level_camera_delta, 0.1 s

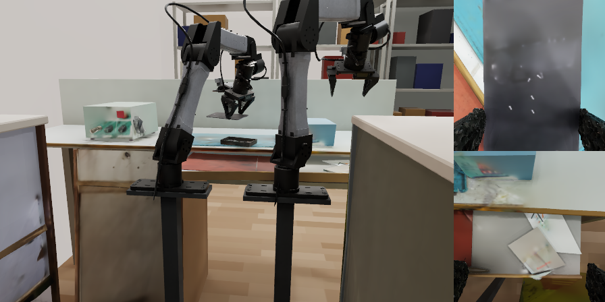R 374 45 1062, 4 88 48, 99 2 -12, 94. L 30 132 1261, -20 92 32, 62 -14 77, 76. Camera 300, 0 21 98, 100 0 0

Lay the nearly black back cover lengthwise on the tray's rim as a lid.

R500500500 L508527480492483507496
